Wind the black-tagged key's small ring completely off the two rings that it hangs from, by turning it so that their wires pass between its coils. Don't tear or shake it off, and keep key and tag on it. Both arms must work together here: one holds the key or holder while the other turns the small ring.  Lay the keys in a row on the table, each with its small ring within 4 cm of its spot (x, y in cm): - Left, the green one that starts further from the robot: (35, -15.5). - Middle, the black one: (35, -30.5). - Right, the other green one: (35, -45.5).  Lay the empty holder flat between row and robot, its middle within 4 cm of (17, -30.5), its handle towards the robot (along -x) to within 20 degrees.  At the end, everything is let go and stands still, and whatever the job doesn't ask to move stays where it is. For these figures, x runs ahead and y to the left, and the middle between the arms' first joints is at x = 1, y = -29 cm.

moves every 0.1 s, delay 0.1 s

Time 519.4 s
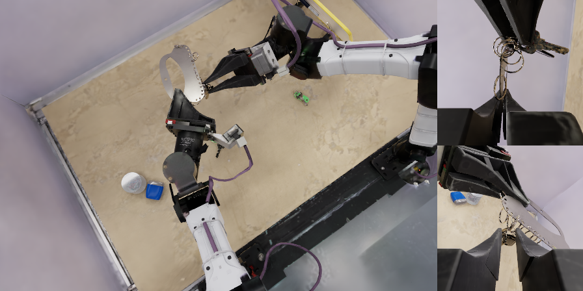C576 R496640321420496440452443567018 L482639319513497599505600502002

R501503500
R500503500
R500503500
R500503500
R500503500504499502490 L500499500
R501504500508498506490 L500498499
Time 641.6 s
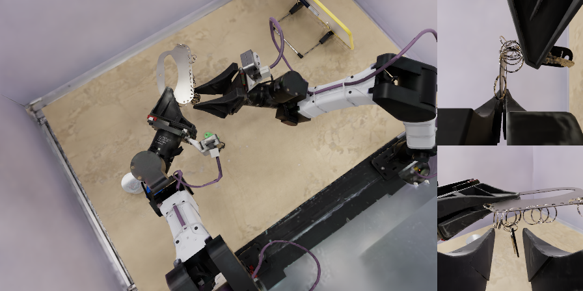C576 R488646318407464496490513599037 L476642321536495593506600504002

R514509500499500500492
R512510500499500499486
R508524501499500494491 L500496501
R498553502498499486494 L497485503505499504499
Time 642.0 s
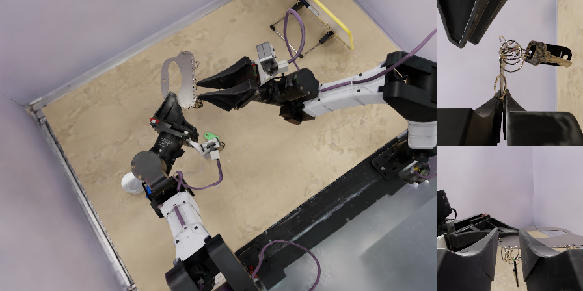C576 R492634318413452495489510599028 L477646320538498593509600498002

R488580503496499477500 L493478503508497505499
R483590504495499474500 L493478503508497505499
R482592504495499473500 L493478503508497505499
R482589504495499474500 L494481502507497505499
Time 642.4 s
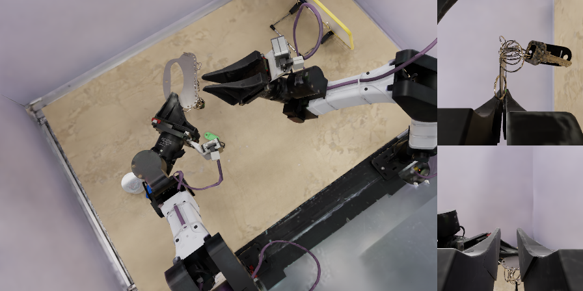C576 R496624317418443495489507599022 L478647320539499592510600497002

R482588504495499474500 L495487501505498503499
R482588504495499474500 L496494500502498501499
R483583503496499475500 L497497500
R484567502496498479500 L498500500
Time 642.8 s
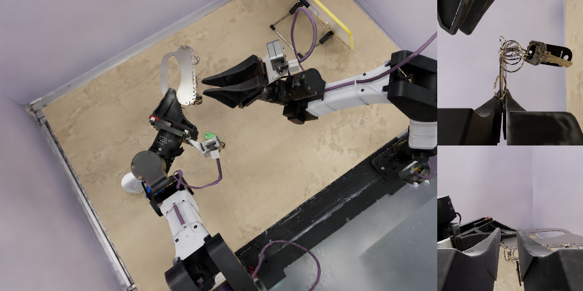C576 R495632318414449496489510599022 L478643321538495592506600503002

R487544500498498485500
R490521499499498491500
R494507499500499496500
R496500499
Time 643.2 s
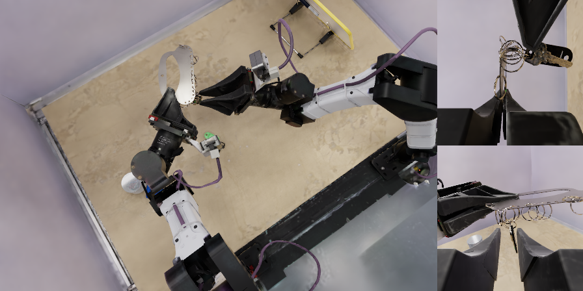C576 R492646319408462497491514599022 L477643321538495593506600503002

R496498499
R497497499
R497497499
R497496499
R497496499
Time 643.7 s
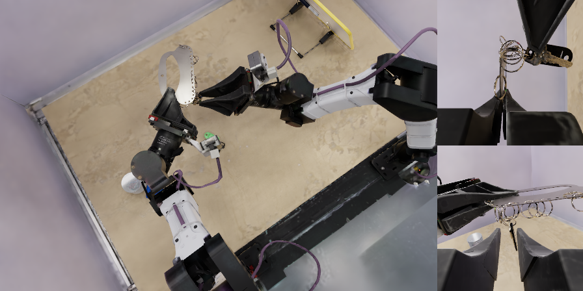C576 R491647319407464497491515598022 L477643321538495593506600503002

R498495499
R499497499
R499498499
R500498499
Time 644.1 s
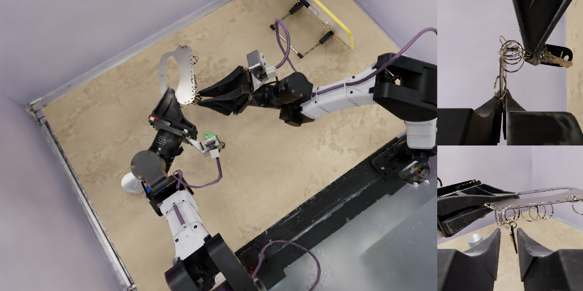C576 R491647319407463496490515598022 L477643321537495593506600502002

R500498499
R500498499
R500498499
R500498500
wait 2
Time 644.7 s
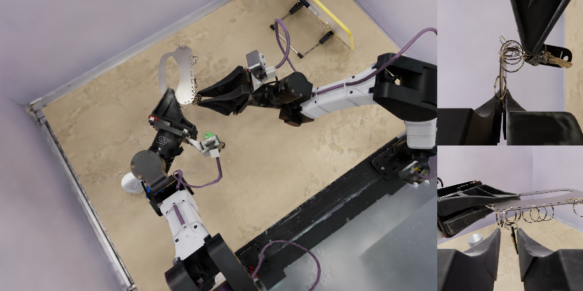C576 R491647319407463496490514598022 L477643321537496593507600502002

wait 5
R500499501
R500499502
R500500503
R499500502
R498499502
R497499502
R497498502
R497499501
R498502501
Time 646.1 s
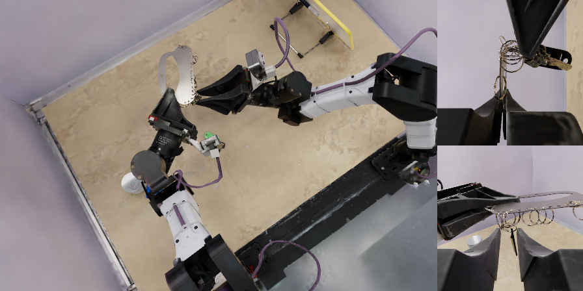C576 R490646319408462496490514599022 L477643321537495593506600502002

R498502501
R498502501
R498502501
R499502501
R499502501
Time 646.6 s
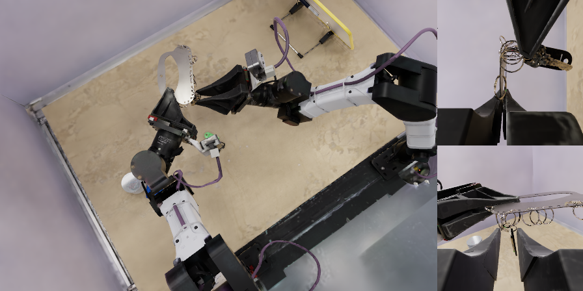C576 R490646319408462496490514599022 L477643321536495593506600502002

R499502501
hold
hold
hold
hold
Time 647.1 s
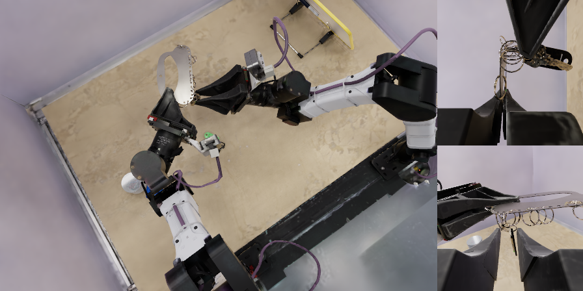C576 R489646319407462495490514599022 L476643321536495593506600502002

hold
R501503501
R501505501
R501506501
R501508501
R501508502
R500507503
R500503504
R500499504 L497500501
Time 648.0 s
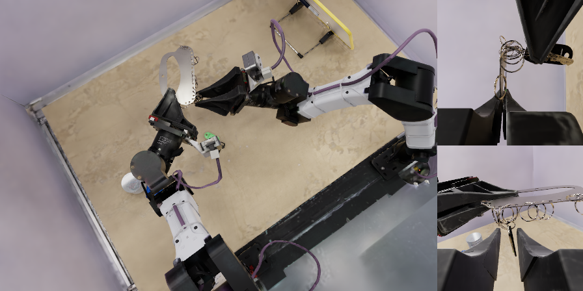C576 R489648319407464495490514598022 L477643321538496592507600502002

R499496502 L496500501
R498496501 L496500501
R498497501 L497500501
R497497501 L498500501
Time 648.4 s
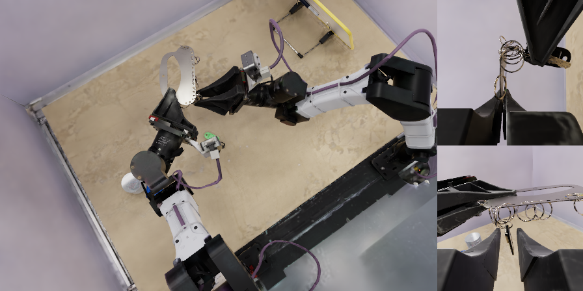C576 R488649319407464495490514598022 L477643321538495592506600502002

R498497501
R498497501
R499498500
R500498500
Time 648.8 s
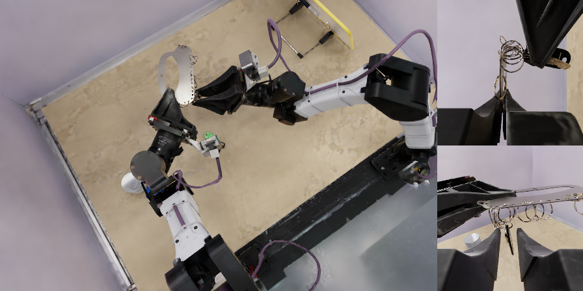C576 R487649320407464495490514598022 L477643321537495593506600502002

R501498500
R501498500
R501498500
R501498500
R501498500
R501498500
R501498500
R501498500
R501498500
R501498500
R501498500
R501497500
R501496499
R501495499
R501494498
R502493499
R502492499
R502492499
R502492499
R502492499
R502492499
R502492499
R502492499
R502493499
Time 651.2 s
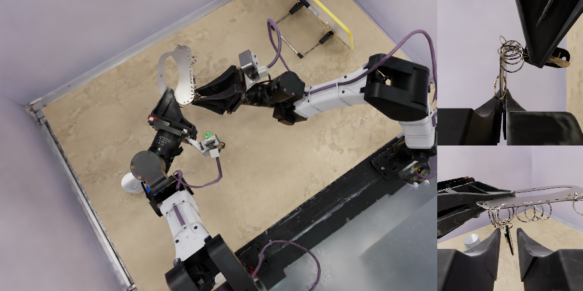C576 R487648320407464496490514599022 L477643321537495593507600502002

R501493498
R501494498
R501494498
R501494498
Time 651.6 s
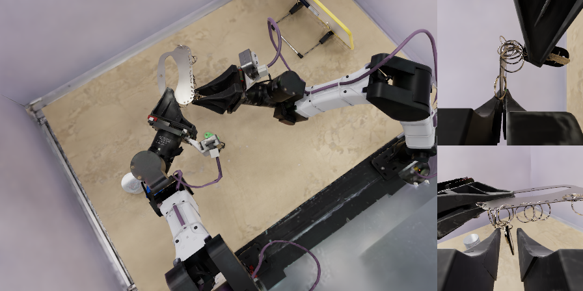C576 R487648320407465497491515598022 L477643321536495593507600502002

R501494498
R501494498
R501495498
R501495498
R501495499
R501496500
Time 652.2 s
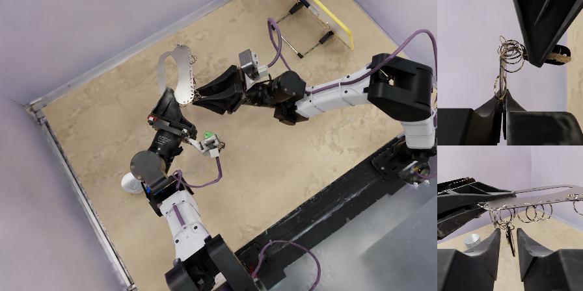C576 R487648320407465497491515598022 L476643321536495593506600503002

R501496501
R501496501
R501497501
R501497501
R501497501
R501497501
R500497501
hold
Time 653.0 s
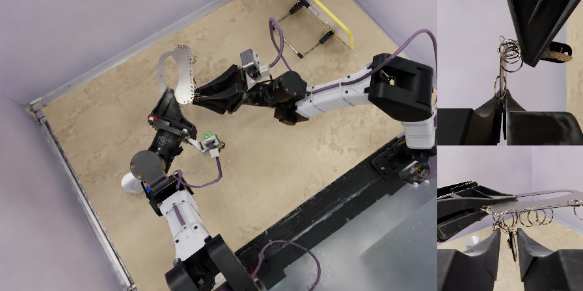C576 R488647319407463496490514599022 L477643321537495593507600502002

R498506501
R498505501
R498505500
R498505500
R498505499
R498505500
R499504500
R499503500
R499502500
R499501499
R499501500
R500500500
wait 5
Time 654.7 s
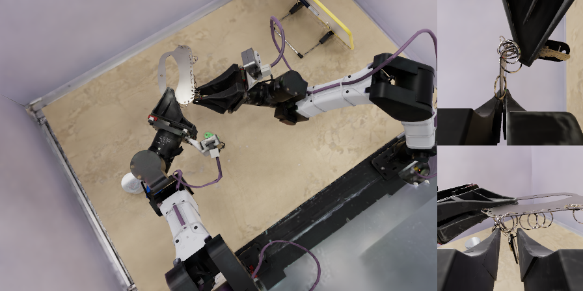C576 R488645319408462496490514599022 L477643321537495593507600502002

hold
hold
hold
hold
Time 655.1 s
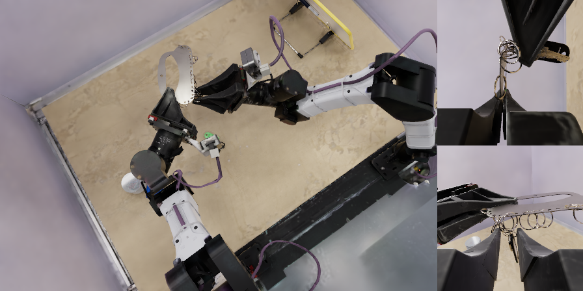C576 R488646319407463496490514599022 L477643321537495593507600502002

hold
R500499500
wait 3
R500498500500500500494
R500498500500500500494
R500499500500500500495
hold
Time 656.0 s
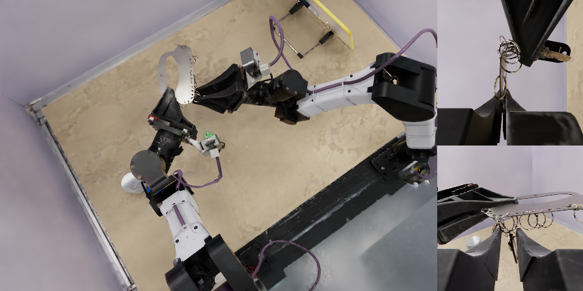C576 R488645319407464496490514599020 L477643321537495593506600502002

hold
R500499500500500500490
hold
hold
hold
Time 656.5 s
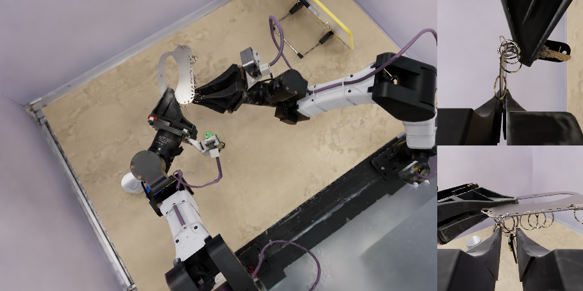C576 R488645319407464496490514598019 L477643321537495593506600503002

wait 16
R500500500503499500490
R500500500505498499490
R500500499507496498490
R500500500509496498490
R500500500510495498490 L500499500
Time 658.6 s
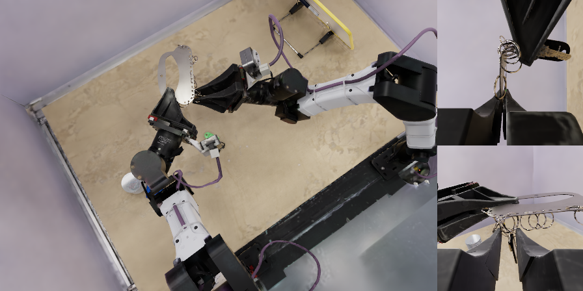C576 R488646319407465494489512599019 L477643321537495593506600502002

R499499500511495498490
R499499499511495498490 L500498501
R499500499511495498490
R499500498511494498490 L500498501
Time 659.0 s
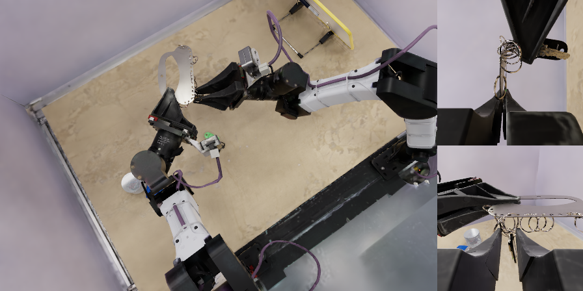C576 R488645319406468487485504599019 L477643321537495593506600502002

R499500498511494498490 L500498501
R499500498511494498490 L500497501
R499500498512494499490 L500497501
R499501497512494499490 L501497501
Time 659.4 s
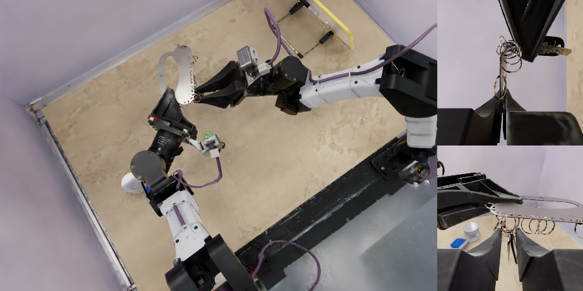C576 R488645319406470481481497598018 L477643321537495593506600502002

R499501497512494499490 L501497501
R499500497511494499490 L501496501
R499500497511494499490 L501496501
R499499498509495500490 L501496501
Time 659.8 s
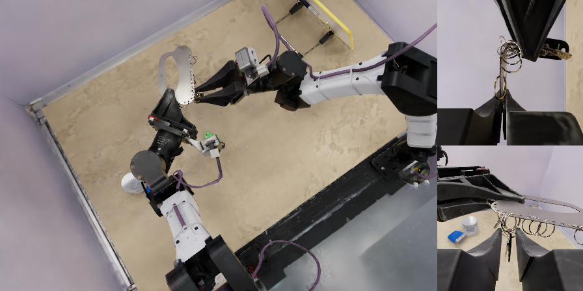C576 R488646319407474473475488596018 L477643321537496593507600502002

R499500498506496500490 L500496501
R499501497504497500490 L500496501
R499502497502498499490 L500497501
R499503498 L500498501
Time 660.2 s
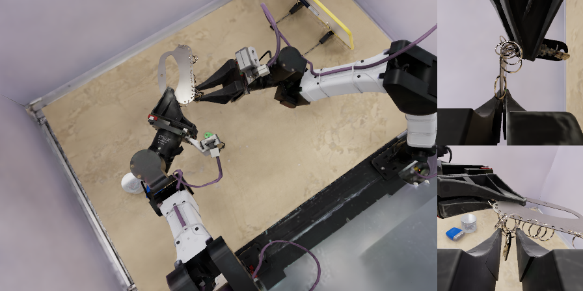C576 R488645319408475470473483595018 L477642321537496593507600502002

R499503498
R499503498
R499503498
R499504499
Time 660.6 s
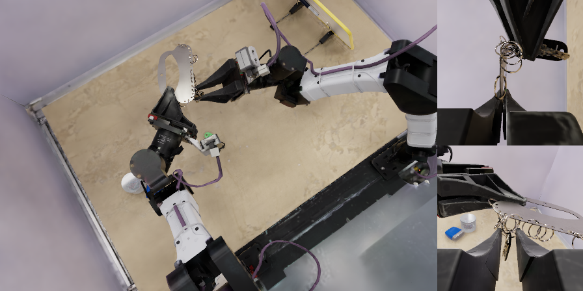C576 R488645320408475469473482595018 L477642321537496593507600502002

R499504500
R499503500
R499503500
R500503500
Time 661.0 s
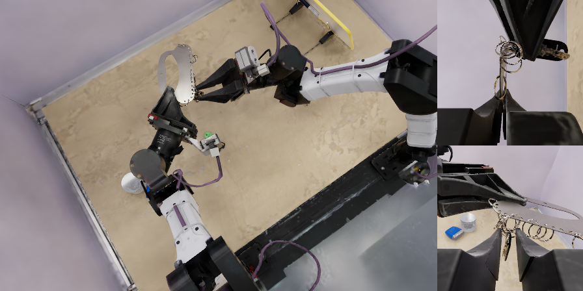C576 R488645320408475469473481594018 L477642321537496593507600502002

R500503500502499500490
R500503500505498500490 L499500500
R500503499507496501490
R500503499508496501490
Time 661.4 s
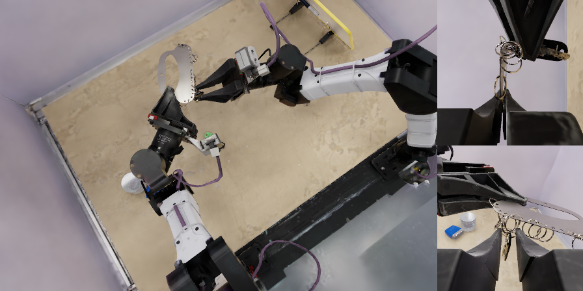C576 R488645320409476467472480594018 L477642321537496593507600502002

R500503499509495502490 L498501499
R500504498509495502490 L498502499
R500505498509495502490 L497503499
R499506497509495502490 L496504499
